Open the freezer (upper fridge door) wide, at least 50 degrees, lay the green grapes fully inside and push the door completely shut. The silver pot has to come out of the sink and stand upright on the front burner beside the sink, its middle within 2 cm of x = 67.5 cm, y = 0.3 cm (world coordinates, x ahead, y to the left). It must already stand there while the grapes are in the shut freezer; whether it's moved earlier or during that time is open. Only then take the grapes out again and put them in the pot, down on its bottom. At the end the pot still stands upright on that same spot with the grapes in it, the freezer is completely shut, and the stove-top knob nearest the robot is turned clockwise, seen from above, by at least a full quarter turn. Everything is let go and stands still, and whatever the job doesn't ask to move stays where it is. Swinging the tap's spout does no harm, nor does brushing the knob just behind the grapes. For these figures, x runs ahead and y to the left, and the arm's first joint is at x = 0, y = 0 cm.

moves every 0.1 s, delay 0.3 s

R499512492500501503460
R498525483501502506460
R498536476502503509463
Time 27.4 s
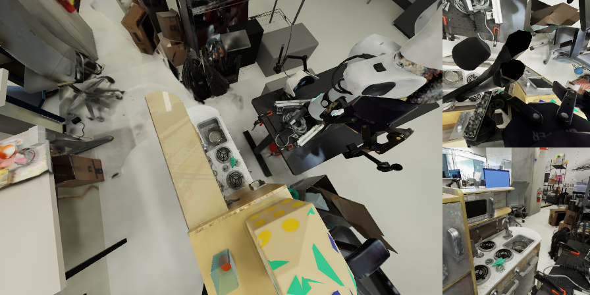C575 R583587277513596476553473420083e669515367

R499531481502503507472
R499533481502504508481
R496533481502504509490
R496537478502505510500
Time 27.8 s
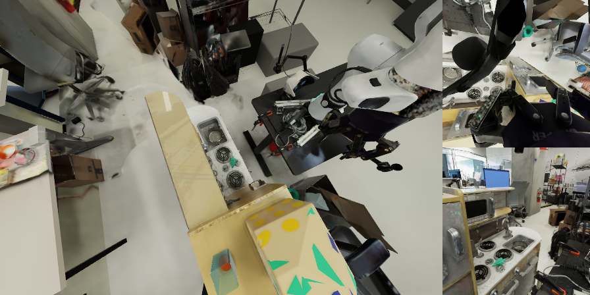C575 R583593272507597476554476419058e669515366

R498529483502504508500
R498530482502504508500
R496531481502504509500
R495536477502505510500
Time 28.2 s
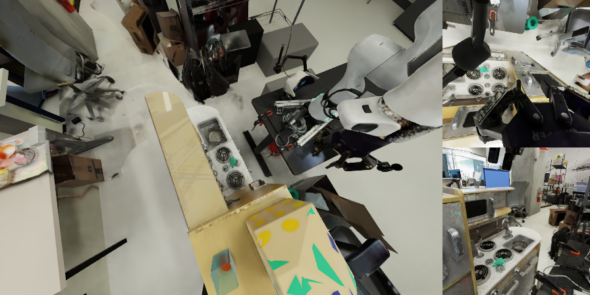C575 R582603265499597477553481417043e667515363

R497529482502504507500
R497531481502504507500
R494531480501504509500
R493536477501504510500
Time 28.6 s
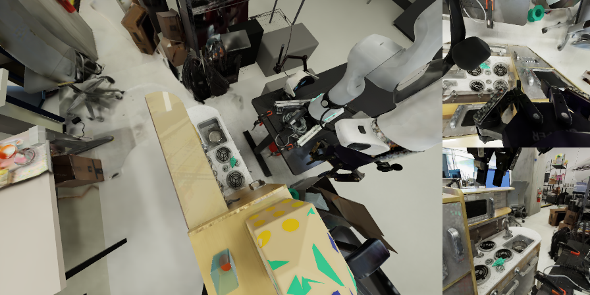C575 R582612259490597479552487415043e664514359

R495529483501504507500
R495531482501504507500
R491532480501504508500
R490536476501504509500
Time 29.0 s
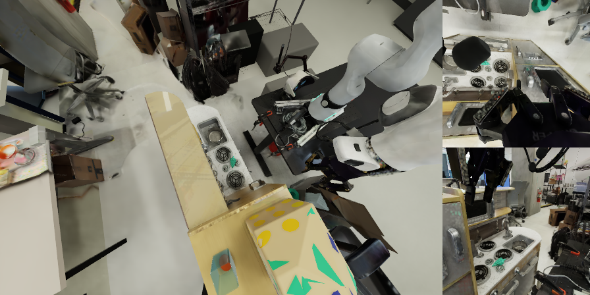C575 R581620254482596480550492414043e660515354

R493529480500503506500
R489528479499503503500
R483524481499503502500
R480523481499502503500
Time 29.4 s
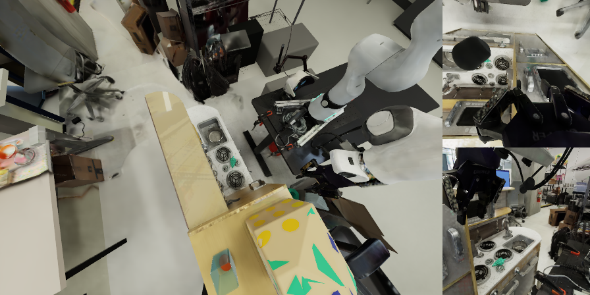C575 R580632248472595483548499412043e652516348

R483517484
R484516487
R484513489
R485511490
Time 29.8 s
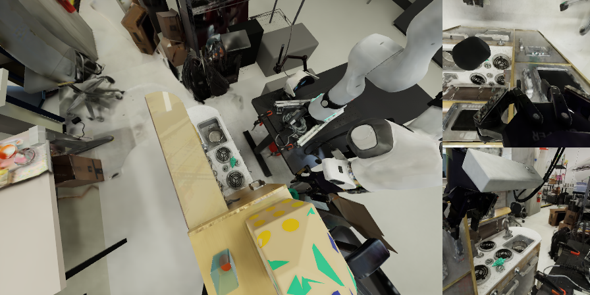C575 R578639245469594484547500412043e644518343

R486509491
R488508491
R489507491
R490507492
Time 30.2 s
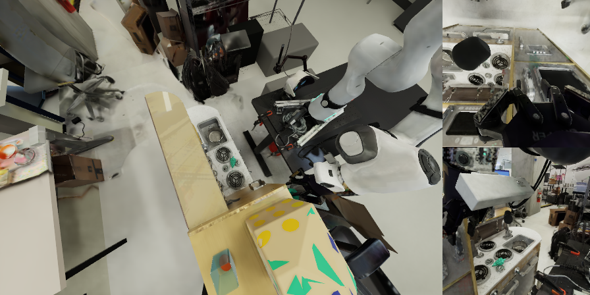C575 R575644242469594484547500412043e639521340

R490507492
R491505493
R492503493
R494501494
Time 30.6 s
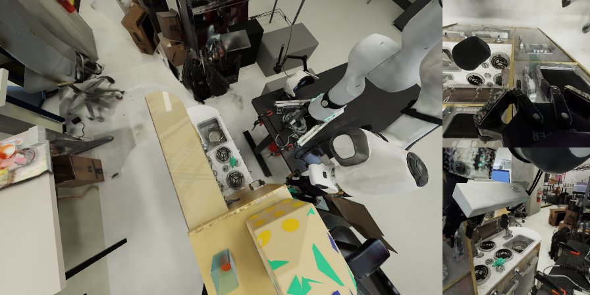C575 R573647241469594484547500412043e635522339

R495499495
R496499496
R496498496
R496499497
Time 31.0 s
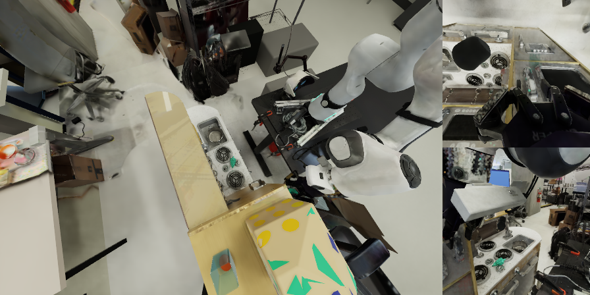C575 R572648241469594484547500412043e634523337

R497500498
R499500499
hold
hold
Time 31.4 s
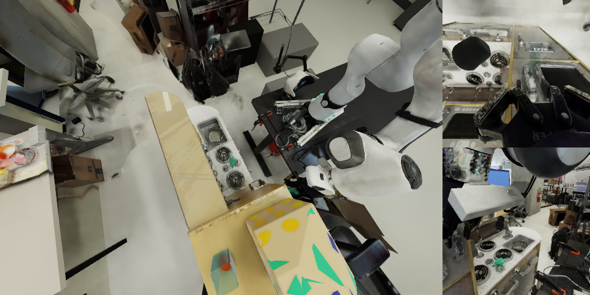C575 R571648240468593483546500411043e633523337

hold
hold
R500500500500500500460
R500500500500500500460
R500500500500500500460
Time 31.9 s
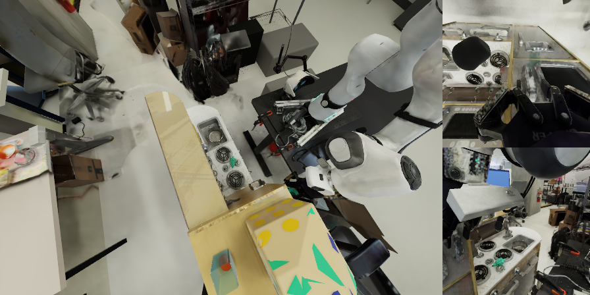C575 R571648239468593483546500411043e633524337

R500500500500500500468
R500500500500500500477
R500500500500500500479
R500500500500500500479
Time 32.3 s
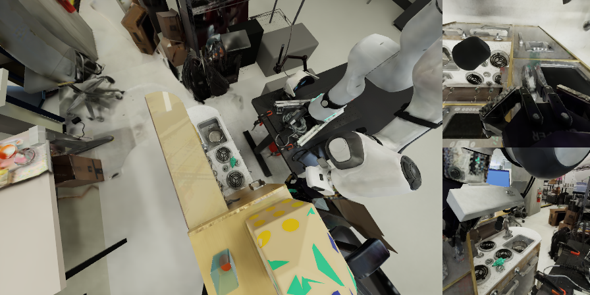C575 R571648239468593483546500411021e633524337

R500500500500500500479
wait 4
R505500502500503500490
R510500503500506500490
R523500505500513500490
R535500507500518499490
R544500507501520499490
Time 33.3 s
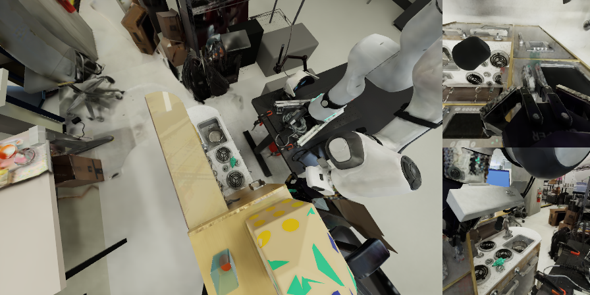C575 R571648239468593484545500411020e634523337

R546500506500519499490
R542500504500516499490
R531500502500510500490
R526500501500507500490
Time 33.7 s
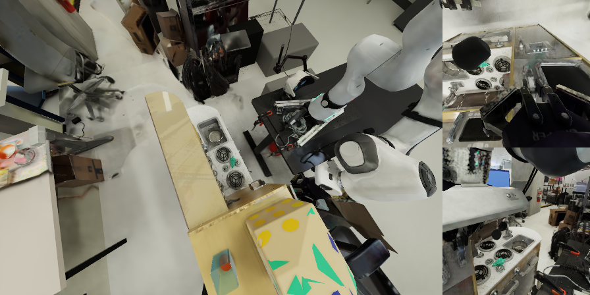C575 R577648241466593489530500405020e637522337

R523500500500505500490
R523500500500505499490
R522500499500504499490
R522500499500504499490
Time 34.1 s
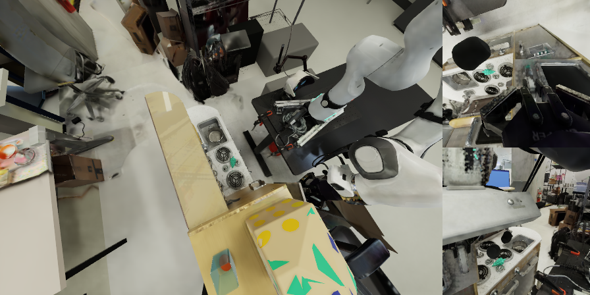C575 R584648241464593494517500401020e640522336

R522500499500504499490
R523500499500504499490
R521500499500503499490
R518500499
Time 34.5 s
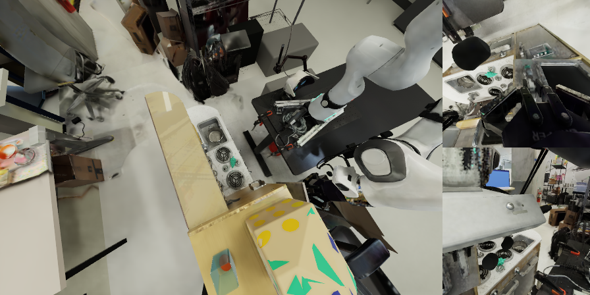C575 R587648241464593496511500401020e641521336

R516500499
R514500499
R513500499
R513500499
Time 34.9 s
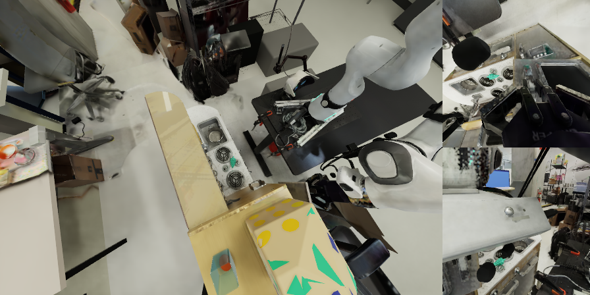C575 R589648241463593497507500400020e642521336

R513500499
R513500499
R513500499
R516500499
R519500498
R522500498
R522500498
R520500498
R519500498501497499490
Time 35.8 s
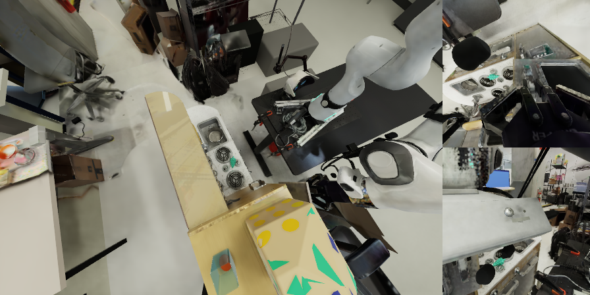C575 R590648241463593497506499400020e642521336

R518500498501497499490
R517500498501497499490
R517500498501497499490
R516500498501497499490
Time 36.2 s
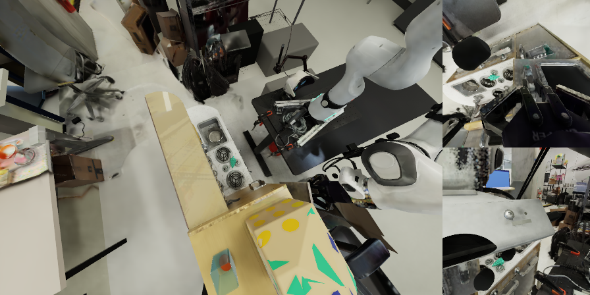C575 R591648241463593498505499400020e642521336

R516500498501497499490
R516500498501497499490
R508500499501497499522
R500500500501497499522
R501485501501494496522
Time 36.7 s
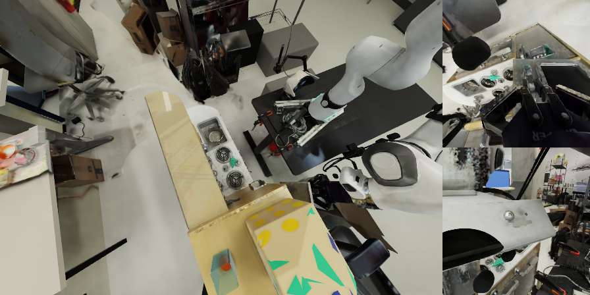C575 R591648241463593498504500400020e643521336

R501470502502492493514
R507448508502489488506
R514430514503486486500
R516418522503481490500
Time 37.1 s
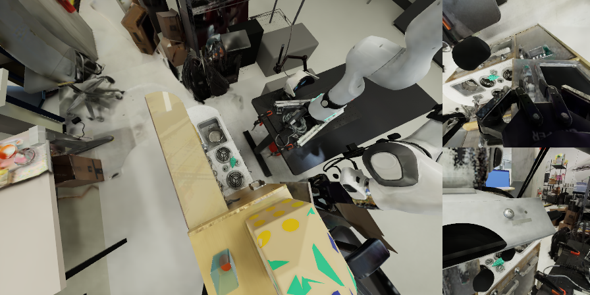C575 R591648240463593497506500400036e643521336

R517414527503478494500
R495425526502479500500
R472438523501481504500
R457463518500486505500
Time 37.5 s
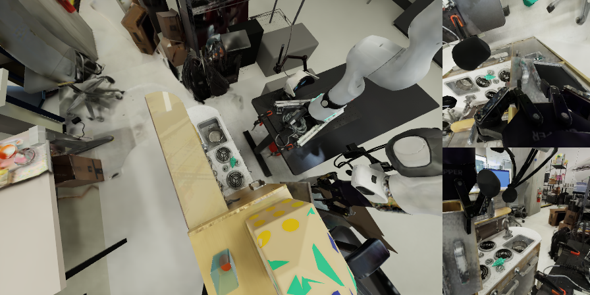C575 R592632240476597494517498401041e649518343

R452485512500489504500
R458499506500492503500
R462514499499493503500
R465525495500494503500
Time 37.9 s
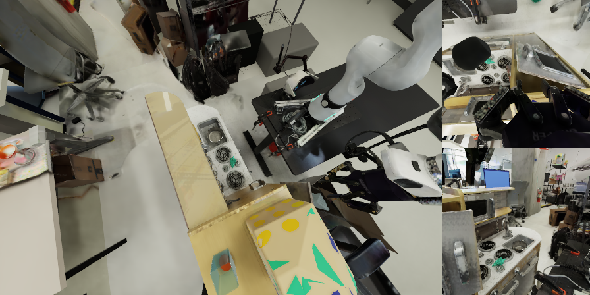C575 R586610244472595489535499406041e659515353

R468531494500494503500
R478539493500495502500
R487545493500497500500
R495537495
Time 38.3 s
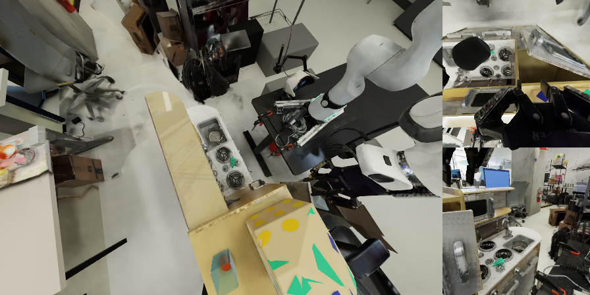C575 R572612245468594486540499408041e654516351

R500537495501499498500
R502537495
R511528491503500495500
R521520487504500491500
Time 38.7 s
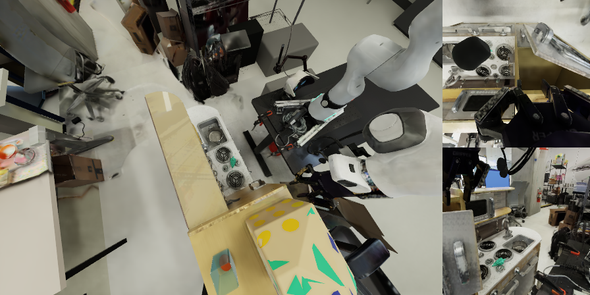C575 R568624243468593485543500410041e647517345

R533509483505498489500
R543501481507497487500
R540498485506496488500
R543499487506495489500
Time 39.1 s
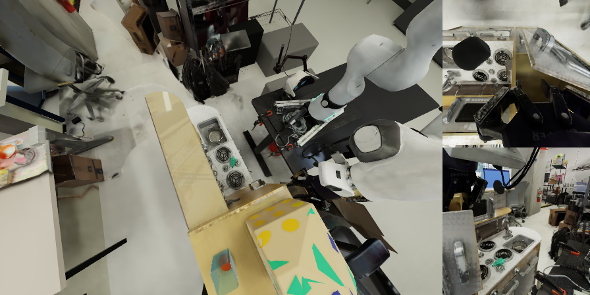C575 R571632241471595486543500410041e643519342

R545502488505494489500
R540503490505494491500
R542502487504494492500
R544502484503493494500
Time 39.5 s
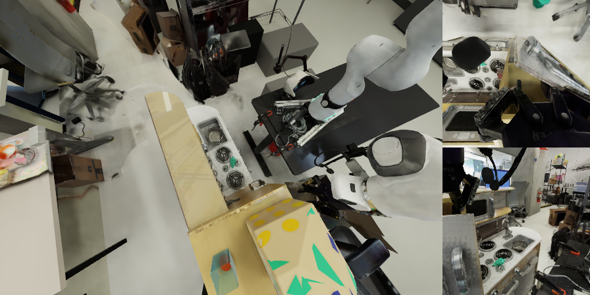C575 R580631236479597490544500410041e643520340

R539501486502494494500
R539501482502494495500
R537501481502495496500
R534501480502496496500
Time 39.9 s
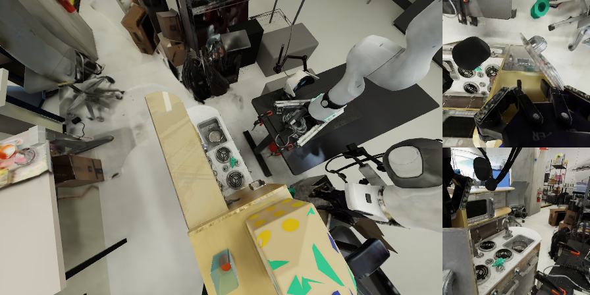C575 R592632231484598492550501413041e644520338

R526501486502498496500
R520501487502498497500
R516501489502498497500
R515501489502498498500
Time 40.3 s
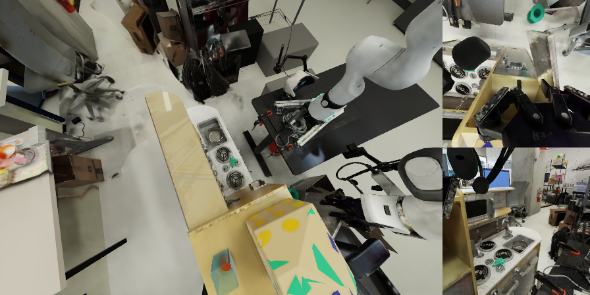C575 R601632226486599491554500416041e644520336

R514501490502498498500
R513500491502498498500
R511500492503499499500
R510500493503499499500
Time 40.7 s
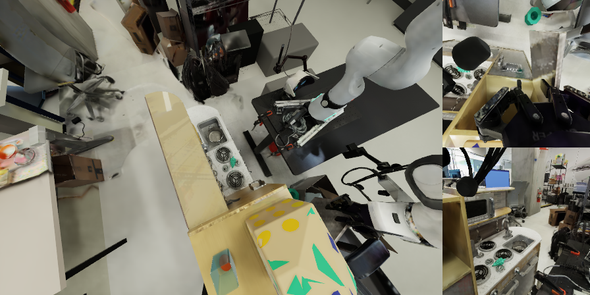C575 R605632222487599490556499417041e644521334

R510500493503499499500
R510501494
R508501496
R506501499
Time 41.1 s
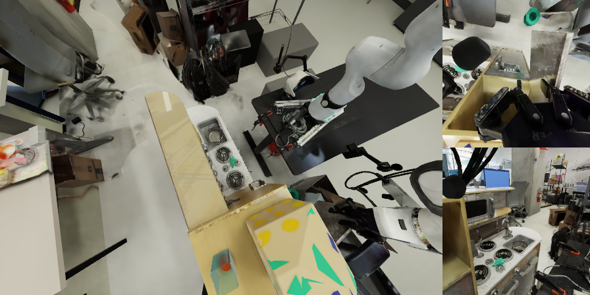C575 R608632219487599490557499418041e643522332

R505500500
R504500501
R504500502
R504500502
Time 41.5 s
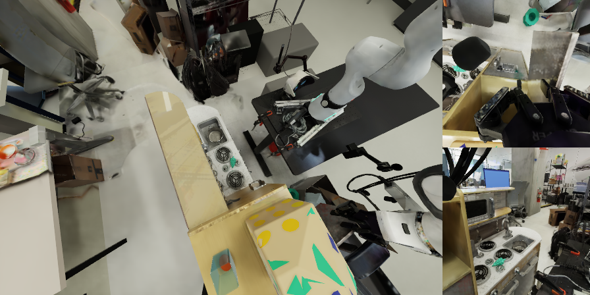C575 R609632217488599490558499418041e643523331

R504500501
R503500501
hold
hold
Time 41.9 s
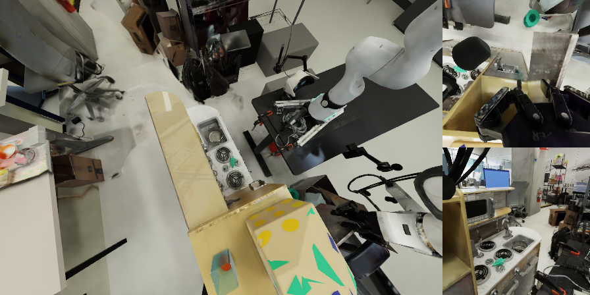C575 R610632217488599492558500418041e643523331

hold
hold
R490496512497499500516
R481493523495498501516
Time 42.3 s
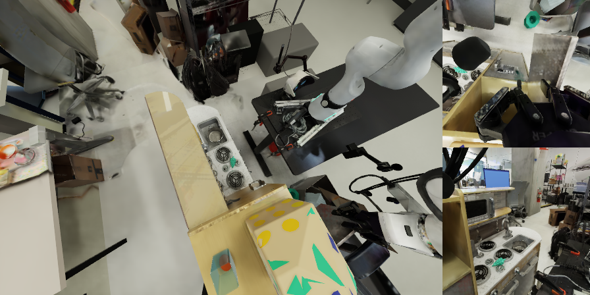C575 R610632217488599493558501418041e643523331

R474489534492497501513
R480489533493497501505
R480487539493497502500
R481485541492497503500
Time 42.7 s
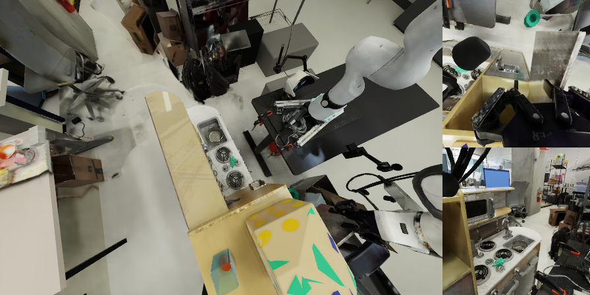C575 R607632219488599491558499418055e643522332

R478484545491496503500
R482487540492497503500
R480487542492497503500
R479487543492497503500
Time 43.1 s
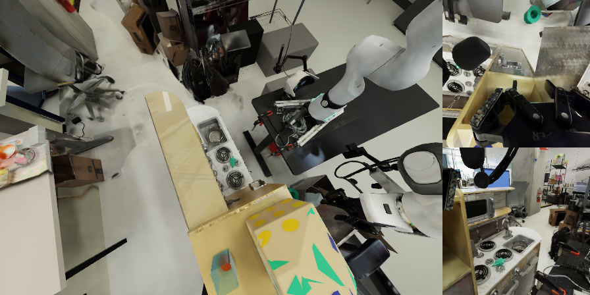C575 R600629226489598485559495419058e646519339

R475487546491496503500
R480488538492497504500
R478491539492497504500
R477494540492496504500
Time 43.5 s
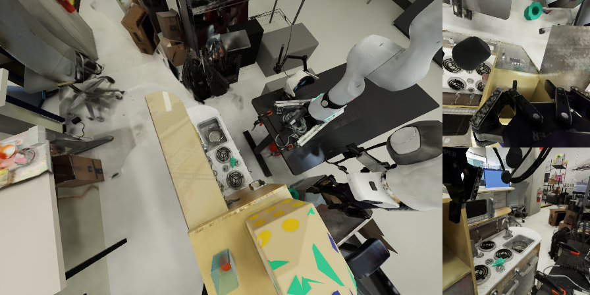C575 R593626235488597479561490421058e651517346

R473496544492495504500
R477497537493496504500
R476501536494496505500
R476505535494495505500
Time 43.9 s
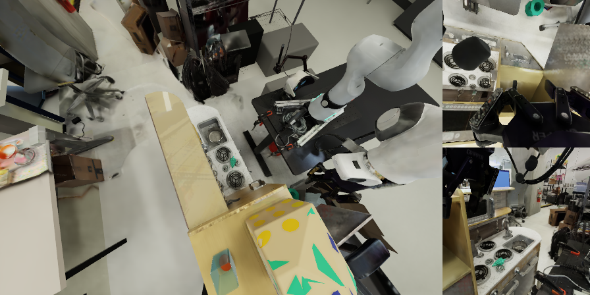C575 R586625244488595472563486424058e655515351

R472510538494494505500
R478507531495495504500
R478513529496495504500
R477518525496494505500
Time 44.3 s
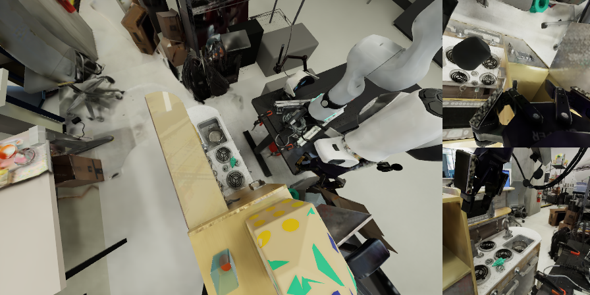C575 R578626253487594468567484427058e656515353

R474525526496493505500
R478522521497494504500
R477527519499494504500
R476531517499493505500
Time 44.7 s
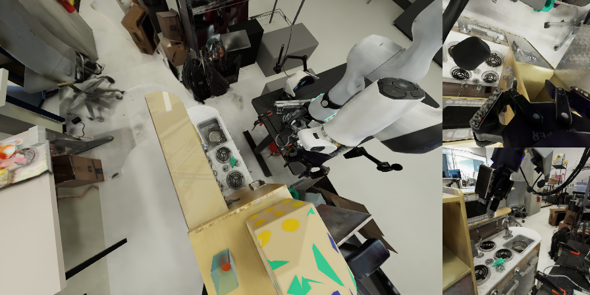C575 R572629260488593465570483431058e654515354

R474535516499493505500
R477528513499495505500
R474530512500495505500
R472531512500494505500
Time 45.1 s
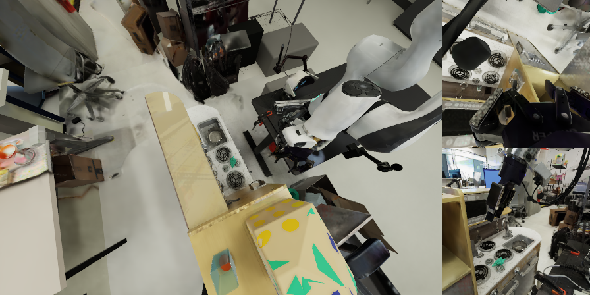C575 R566639266489592463575483436058e648516351

R469536513501493505500
R472529513501495505500
R470531514501495505500
R470533515501494505500
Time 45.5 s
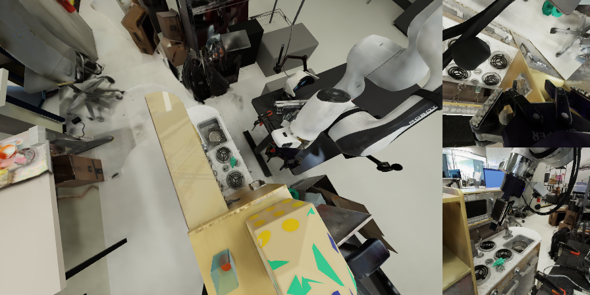C575 R562647269490592462579484441058e642518347

R468537516501493506500
R472529514501495505500
R472532514501495505500
R471533514501495506500
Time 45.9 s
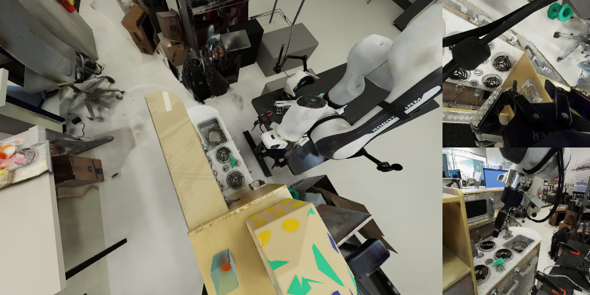C575 R556658272492592463583486447058e633522341

R469537516501494506500
R473530514501495506500
R472532515502495506500
R471534515502495506500
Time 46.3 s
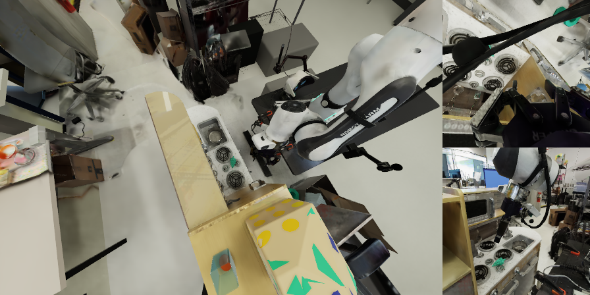C575 R550668275493593463587488452058e624527338

R469537517502494506500
R473530515502496505500
R472532516502495506500
R471534516502494506500
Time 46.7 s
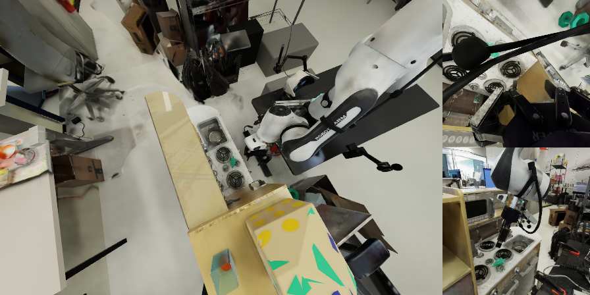C575 R545676277493593464590490457058e616533336

R469538518502493506500
R474531516502495506500
R472533517502495506500
R471535517503494506500
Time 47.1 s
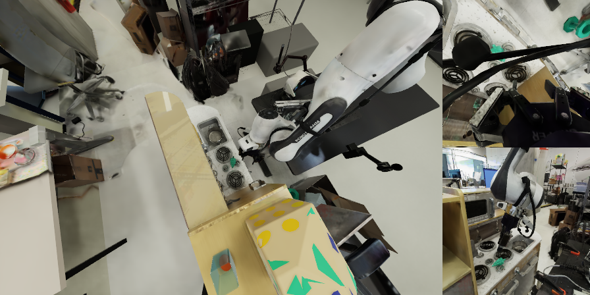C575 R539687280494593464593492463058e607541335

R470537518503493506500
R474531517503494506500
R475529517503495506500
R477525516503495506500
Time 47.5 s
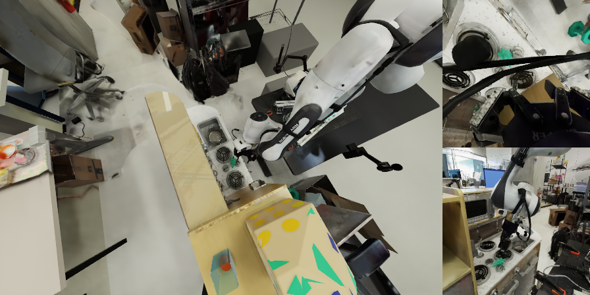C575 R533697283495593464595493468058e600549336

R479521514503495506500
R481518513503496505500
R483515513503496505500
R485513513503497505500
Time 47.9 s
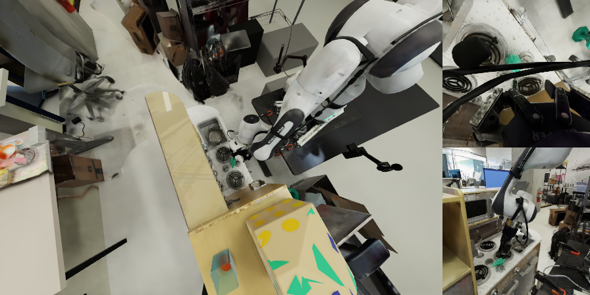C575 R528705285495593464596495473058e594556336

R486511513503497505500
R487510514503497505500
R487510514503497505500
R487509514503497504500
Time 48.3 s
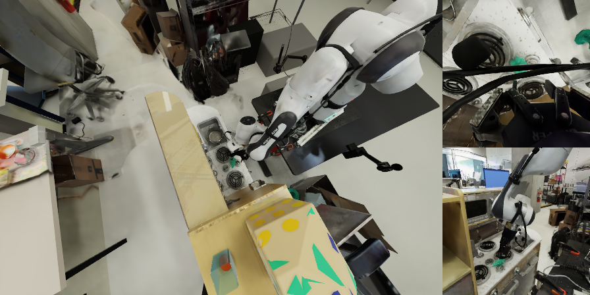C575 R526710286495593464597496475058e592561336

R489507514503498504500
R491505513503498504500
R492503513503498504500
R493501512503498504500
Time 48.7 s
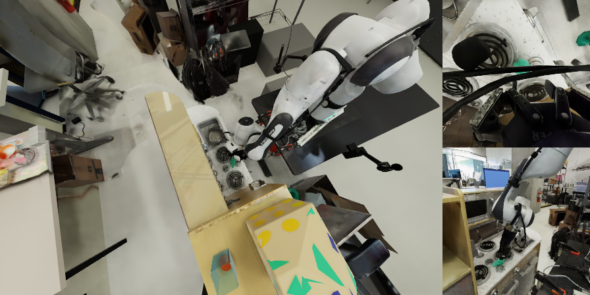C575 R524712287495593464597497476058e591563336

R493501512503498504500
R494500513503498504500
R495501512502499503500
R497501509
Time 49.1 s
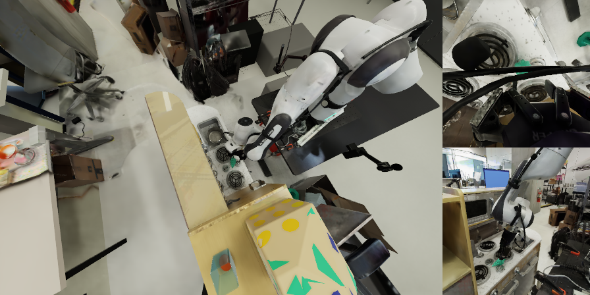C575 R523713287494593464597497477058e590564336

R500500505
R502500502
R503499500
R503499500
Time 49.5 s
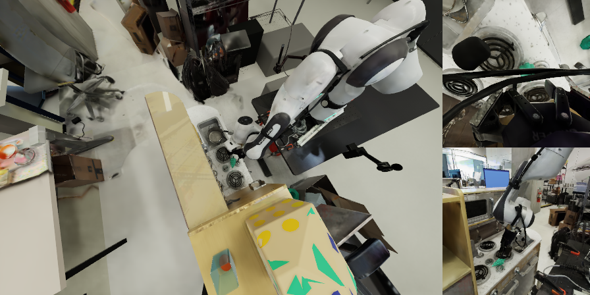C575 R521713289492594466598500478058e590564337

R503499500
R502499499
R502498499
R501498499
R501498499
